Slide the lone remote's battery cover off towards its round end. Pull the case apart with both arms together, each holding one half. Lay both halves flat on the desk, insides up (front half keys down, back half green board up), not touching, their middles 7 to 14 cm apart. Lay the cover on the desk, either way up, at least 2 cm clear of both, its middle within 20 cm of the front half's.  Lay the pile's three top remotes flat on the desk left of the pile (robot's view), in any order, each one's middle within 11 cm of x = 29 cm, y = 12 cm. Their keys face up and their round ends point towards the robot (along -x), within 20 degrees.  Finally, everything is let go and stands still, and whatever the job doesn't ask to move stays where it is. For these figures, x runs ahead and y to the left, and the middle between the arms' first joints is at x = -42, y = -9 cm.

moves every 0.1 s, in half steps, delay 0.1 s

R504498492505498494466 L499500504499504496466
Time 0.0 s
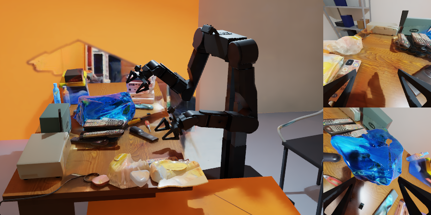C520 R462656764427562473441462572099e541673822 L502681656412535467465499594099e618680687

R507494483509496489466 L496502508499508490466
R509482468514490485479 L495500516495514485479
R508476460519488481500 L491492513492518481500
R511476455521486479500e287270645 L487482512490522482500
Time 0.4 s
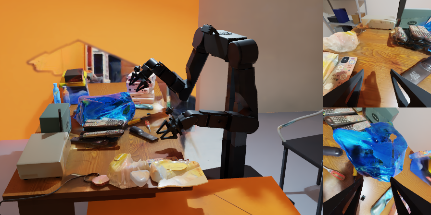C520 R465654757437573472434470569064e530663825 L502685660415546475474503596065e618680684

R509486487543484478500e267190633 L484480515490524482500
R514490485544486472500e303200548 L486484517492524481500
R525496471544486466500e340228483 L485486519492522481500
R520498483550488464500e374250451 L486486517492522480500
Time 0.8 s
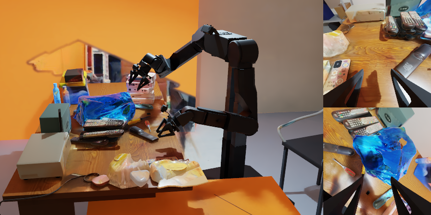C520 R469651749452585478421470554064e501626835 L500685665420559487491510599065e614678675

R507488496551492468500e407276437 L485486519492524480500
R497478490544492474500e437318423 L485486513490522480500
R498478473534490481500 L486490515492522480500
R514490456528488475500 L486494517494522479500
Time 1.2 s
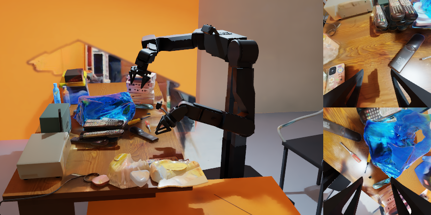C520 R471648748471596499413474543064e486594826 L499683670428569497508514599065e608676668

R516490457528488475500e481406403 L487498512493522477500
R503476461527490479500e491396402 L489502512492522475500
R500474460529488478500 L486502510490522476500
R504482459529488478500 L487502512493522477500
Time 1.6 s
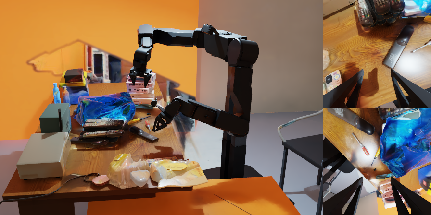C520 R476645739494598517405489529064e483576806 L497683676442581506530515594065e597672661

R506484458526490477500e515418386 L487502512492522475500e447464449
R499490456509488487500 L488504508490520476500e445458444
R492498452489486497500 L489504504489522476500
R503518461474486496500 L490506509492520475500
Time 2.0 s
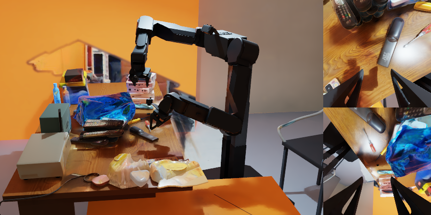C520 R478644730504597523402500518064e484566792 L496683681458590511548512587065e586665652

R506530473466488500500e500500515 L488504514492520473500e434438443
R504528484465490502500e500496527 L484502517492520475500e425410421
R505522496471490503500 L489502497484524476500
R504520486466490504500 L492510496488520474500
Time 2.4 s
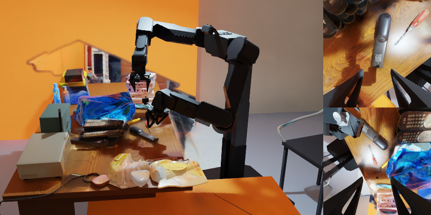C520 R478649723500600497400501510064e483568795 L494683687476596514564505576065e573654644

R511526482465488502500 L490514507488520474500e422412465
R518526490477490499500 L491524499490512482500e446432475
R514518498487494498500 L490530474489502493500
R508508498489494499500 L501538475494496494500
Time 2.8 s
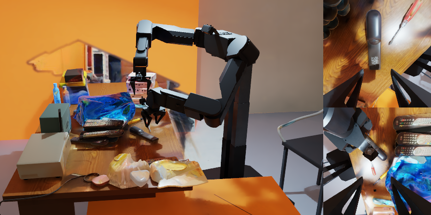C520 R479652719499598480400500504064e482572800 L493685691487598513573501568065e563642638

R506506500491496499500 L505534482496496493500e491474486
R505508503494498500500 L505528488e486466483
R506508505 L502512479493500498500
R506506505497498499500 L492504475494496500500
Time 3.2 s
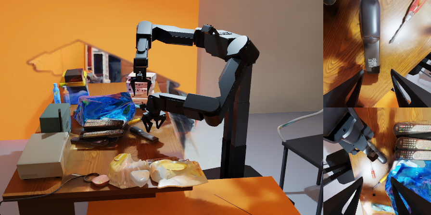C520 R479653718499596474400500502064e482574802 L494691691490599512573499568065e561638637

R505506503496498499500 L497512482e490472488
R505508503494498500500 L495516485e486468488
R507508502 L497512478
R506508505497498499500 L495508476
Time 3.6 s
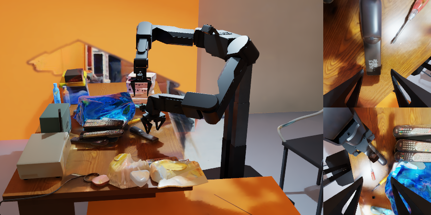C520 R479654718499595470400500502064e482575803 L493693691490599511574499568065e559635636

R506504505e499514511 L498506480
R504504507 L499502482e497484490
R504504507 L499502484e497484490
R504504505 L498498480
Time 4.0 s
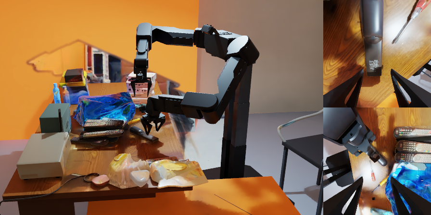C520 R479654717500595469400500501064e482576804 L494695690491599511573499568065e558634636

R504504505 L496498487
R503502503 L496498493
L497500497
L497498497
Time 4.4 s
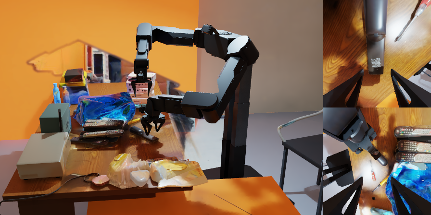C520 R480654718500595469400500501064e482576804 L493694689491599510573500569065e558633635

hold
hold
hold
hold
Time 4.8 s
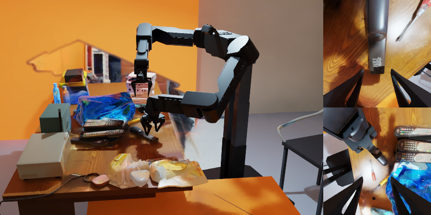C520 R480654718500595469400500501064e482577804 L493694689491599510572500569065e558633635

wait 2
L496512501500502500500
L495522504
L495522504
L497520509e487492506
L500520513e487490504
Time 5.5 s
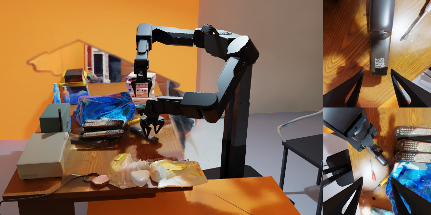C520 R480654718500595469400500501064e482577804 L492698687490599510572500570065e558632635

L501516510
L497514511
L497516511
L500518513
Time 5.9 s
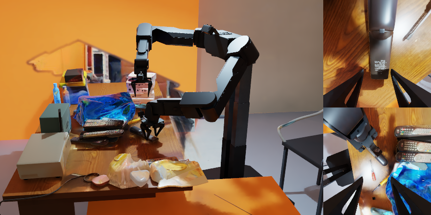C520 R480654718500595469400500501064e482577804 L492700686491599509571500570065e557631635

L500514515
L501508518
L500506521
L501506523
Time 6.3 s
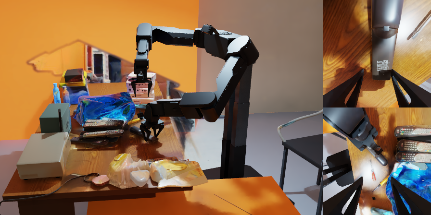C520 R480654718500595469400500501064e482577804 L492701685490599509571501570065e556631636

L501506523
L501506523
L502504520
L504506513e494498502
L506506506
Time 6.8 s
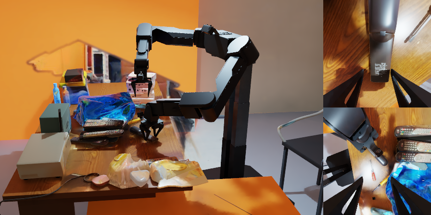C520 R480654718500595469400500501064e482577804 L491701687490599509572501569065e556632636

L503500503
L496492501
L496494501
L497496503
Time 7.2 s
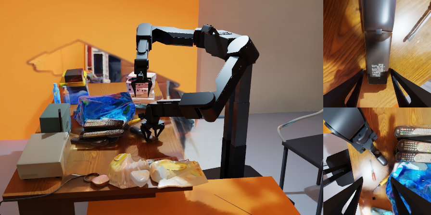C520 R480654718500595469400500501064e482577804 L493703688491599509573500569065e556632637

hold
L498494501
L498490501
L497490499
L497488499
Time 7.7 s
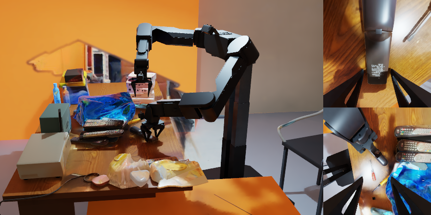C520 R480654718500595469400500501064e482577804 L493703688492599509572499569065e556632637

L496488499
L495490497
L495490497
L497492497
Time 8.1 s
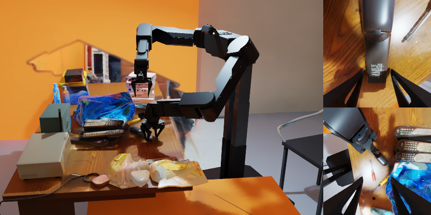C520 R480654718500595469400500501064e482577804 L493702688492599510573500569065e555632637

L497492497
L497494497
L499496496
hold
hold
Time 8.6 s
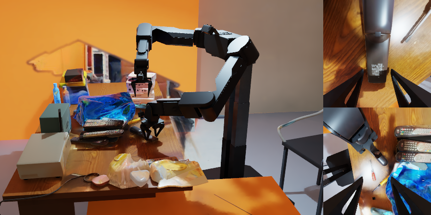C520 R480654718500595469400500501064e482577804 L492701689491599510573500569065e555631636

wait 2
L498502501
L500504500
L499504498
L501504496
L501504496
L501504496
L501504497
L499504498
L501504497
L501504497
L501506497
L502508499
L501508497
L503508497
L503508495
L503508497
L503508497
L501504497
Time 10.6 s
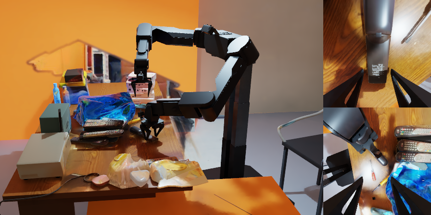C520 R480654718500595469400500501064e482577804 L492701689490599510573500569065e555631636

hold
hold
L501502497500502500460
L502504499500502500460
L500504500500500500473
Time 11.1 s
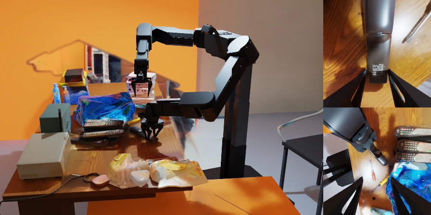C520 R480654718500595469400500501064e482577804 L492701688490599510573500569047e555631636

L500504500500500500483
L501482497500500500483
L503462497500500500483
R500510487496500501500 L496460480502516499490
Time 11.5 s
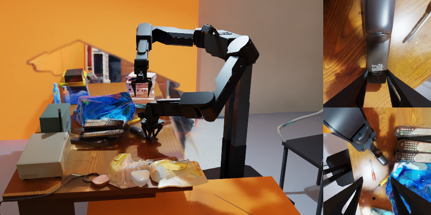C520 R480654718500595469400500501064e482577804 L493701688492599509573500569043e555630636

R501518477490500501500 L483460453503528503490
R505534456483500499500 L470472417499526504490
R506542444477500499500 L476490401496526501490e490444480
R505546434475502499500 L481498403496526499490
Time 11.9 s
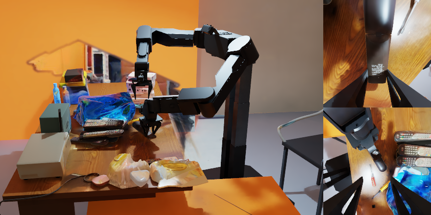C520 R480658713499591460400500501064e481581803 L490695682492599515586499551043e554624634

R509546428477500499500 L478496408496526499490
R507532450485500500500 L481494433496514499490
R503530449484500501500e501552475 L482494436496514499490
R500532439477500501500e502562474 L482492441498528501490
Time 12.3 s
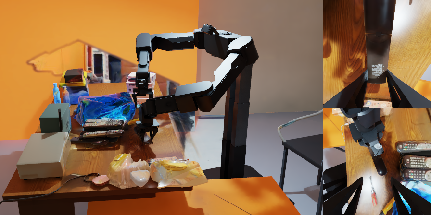C520 R480666702498583445400498502064e481593798 L488696667496599514595499531043e551616633

R506534450484502496500 L480490450498516501490
R511536453489500499500 L474488462501514502490
R502532451486500502500 L480492475503524501490
R502536451488500502500 L476488470500518500490
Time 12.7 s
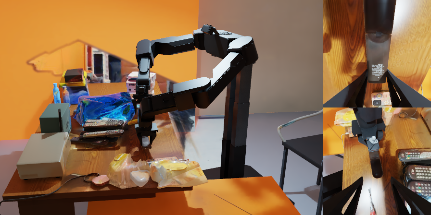C520 R480672694498576435400499503064e481601795 L486696656499599515599499517043e548612634

R507528469494500500500 L480486481498512501490
R502520474 L482488491503508501490
R499516475 L487494491503512501490
R502522472 L486490490500512500490
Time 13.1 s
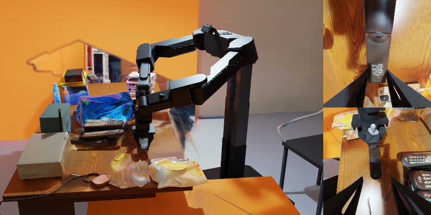C520 R480677690497574433400500504064e482606791 L484696651499599515600499509042e544609636

R507522477 L485488492498510501490
R504518480e505520482 L485490498500508500490
R502510485e503516489 L490492503500506500490
R505510484 L490492501498506501490
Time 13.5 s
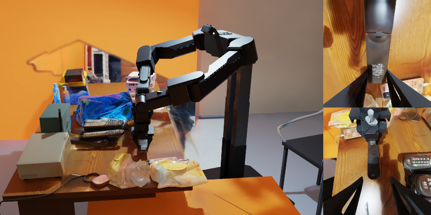C520 R480680688497574433400499503064e482608789 L484695648501599515600499505042e542607637

R506506479 L487490500501508502490e483474512
R506510477 L487492493499508503490e479472515
R506510479 L489488497498506501490
R505506484 L491492505
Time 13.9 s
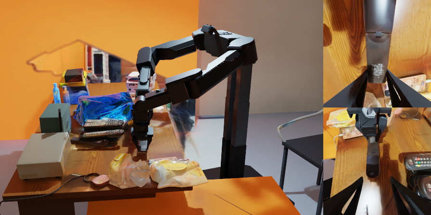C520 R480682687498574433400500503064e483610788 L483695646501599515600499501042e540604639

R505502488 L490494509
R505500488 L491492511
R507500487 L490492509
R505500488 L491492511
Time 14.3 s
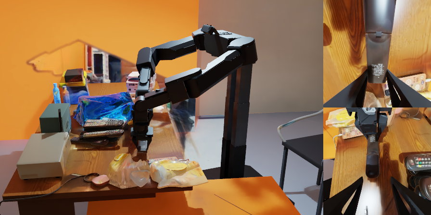C520 R480683686497574433400500504064e483610787 L483695646501599515600499501042e540603639

R506500492 L492494509
R503502497 L495496506
hold
hold
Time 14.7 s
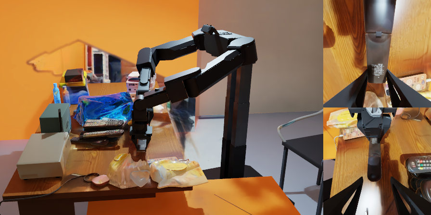C520 R481682685498574433400500503064e483611785 L482694647501599515600499500042e539603640

hold
R504508492
R506516486
R509524481501498497500
R507524483
R500520487
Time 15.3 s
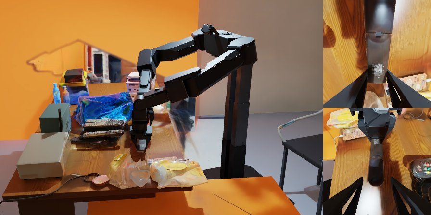C520 R482685682499574432400500502064e484612783 L482694647501599515600499500042e539603640

R499514496
R499514498
R501514496
R500516494
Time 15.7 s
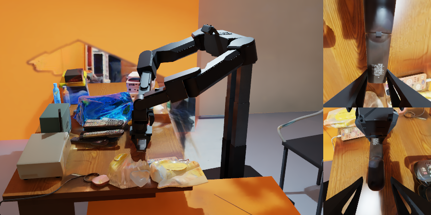C520 R482688680499574432400500503064e484614780 L482694647501599515600499500042e539603640

R503514495
R499514498
R499514498
R500510500
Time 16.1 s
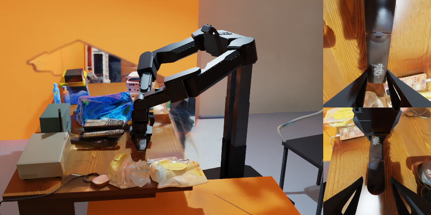C520 R482690679499574432400501502064e485615779 L482694647501599515600499500042e539603640

R503506501
hold
hold
R501502502502500499460
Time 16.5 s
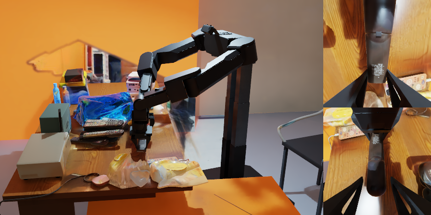C520 R482690679499574433400501502064e485615778 L482694647501599515600499500042e539603640

R501502502502500499460
R500500500500500500474
R500500500500500500484
R500500500500500500484
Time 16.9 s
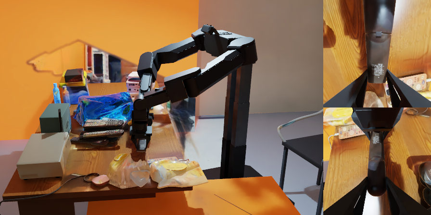C520 R483690679499574433400501502041e485615778 L482694647501599515600499500042e539603640

R500500500500500500484
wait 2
R500500506 L501500496
R500500513 L500500492
R498498521 L500500485
R499498525 L499498482
R498500526 L498498480
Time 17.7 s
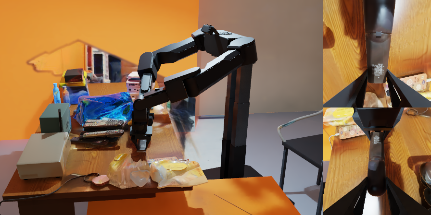C520 R483690679499574432400501502041e485615778 L482695647501599516600499499042e539603640

R496500526 L498498473
R496500528 L500498465494496502490
R495502531 L500498460494496502490
R495502533 L499496456492496502490
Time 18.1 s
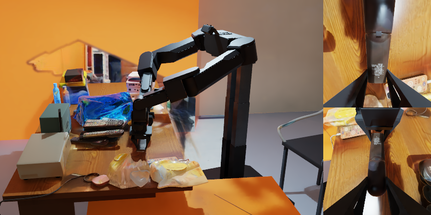C520 R483690681499573432400501502041e485615780 L482695649502598518600499497042e538603641

R495504533 L502496451492494500490
R494504529 L501496449492492500490
R494506527 L500496446490492501490
R493506525 L502494445490490501490
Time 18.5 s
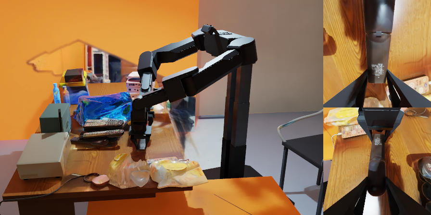C520 R484689682499573431400501502040e485615782 L482695650503598520600498495042e537603642

R494504523 L504494444490490501490
R494504523 L504494444490490503490
R494506523 L504496444490490503490
R494506523 L504496444492490502490
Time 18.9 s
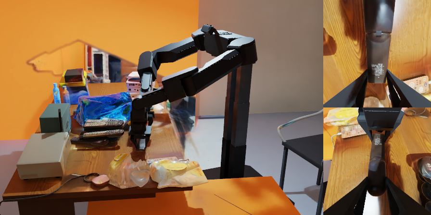C520 R483689682499573431400501502040e485615782 L481695650503598519600498495042e537603643

R495506525 L504496444492490502490
R495506525 L504496444492490502490
R496506528 L504496440492490502490
R496506535 L506496438492490500490
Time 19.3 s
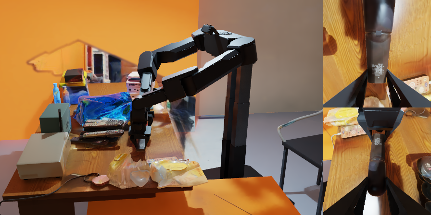C520 R483689682499573431400500502040e484615783 L481695650502598519600499495042e537602643

R497506539 L506496431490490501490
R494508542 L505494427488490502490
R492500530 L504494459498492501490
R496500522 L506496465
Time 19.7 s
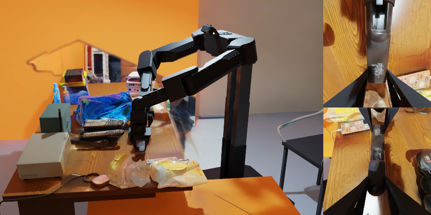C520 R483690687499573432400501502040e484615786 L481695644502599516600499497042e536602643

R495500525 L503496463496494501490
R494498521 L502496472
R495498516 L504496478
R495498512 L506498477
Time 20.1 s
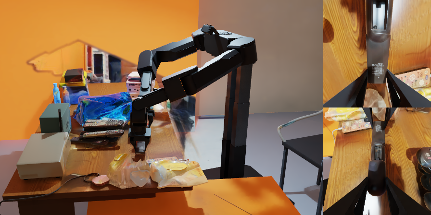C520 R484690688500574432400501502040e484615787 L481695642502599515600499498042e536602643

R495498510 L504498480
R495498510 L506498479
R492498509 L504498480
R494498506 L505498482
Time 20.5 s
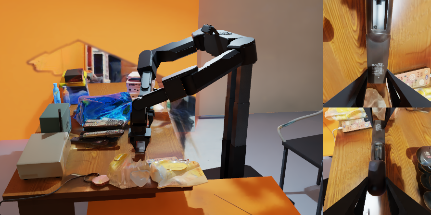C520 R483690690499574433400501502040e484615788 L481695641501599515600499499042e537602642

R497498503 L503500489
hold
hold
hold
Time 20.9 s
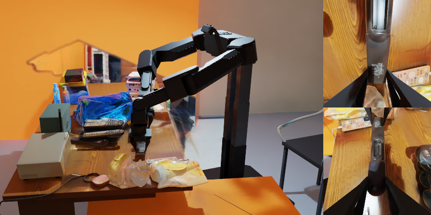C520 R483690690499574433400501502040e484614789 L481694639501599514600499499042e537601642

hold
R499482504
R499464509
R526460496498494501490 L499502504
R550464478496488499490 L498504507
R555478475495488497490 L499504509
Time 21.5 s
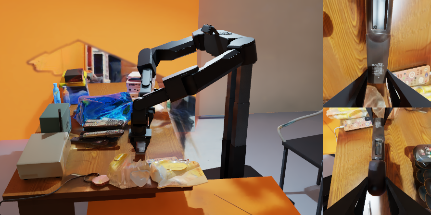C520 R487686692501574433400500499040e483612791 L481694639501599514600499500042e537601642

R558492472496488499490 L496506516
R568500462496484499490 L494508521
R582502454495482497490e510528464 L491510526
R590508453495480497490e513536462 L492514528
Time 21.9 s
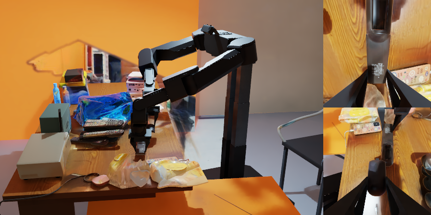C520 R493685688503573432400499494040e483613789 L481694638501599513600499500042e537602642

R593514461496482495490 L491518532
R582506460495484497490 L491522538506504500490
R579510459495484497490 L495528537506504498490
R578522461495484497490 L499530532
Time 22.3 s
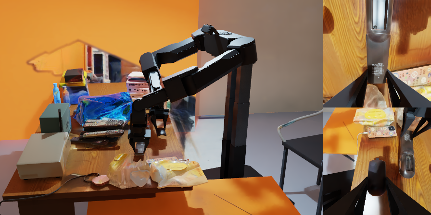C520 R506687682511571431401499484040e485618783 L480695638499599513600501501042e536602643

R572530467497486497490 L499528525
R548522479499492496490 L501524525
R519526488 L501522523
R507532489 L499522525
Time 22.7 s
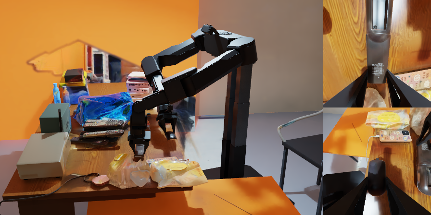C520 R516690678517569430403500476040e488622777 L480697639499599514600501502042e536604644

R510540491 L502522527
R518534490 L502522527
R515524489 L500520527
R514514490 L501518525
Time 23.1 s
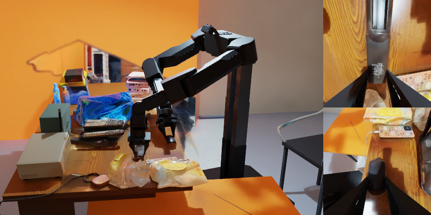C520 R516696678516570430403500477040e489625777 L480699639499599514600501502042e535604645

R512514490e510518491 L500518527
R514516490e512520492 L500518527
R514520490 L502520527
R510516486 L502520527
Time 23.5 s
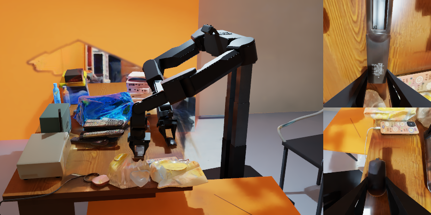C520 R517699679517570431403500476040e490627777 L480699639499599514600501502042e535605645

R508508485 L501518525
R510506486 L501516525
R512504490 L499516525
R512504490 L500514527
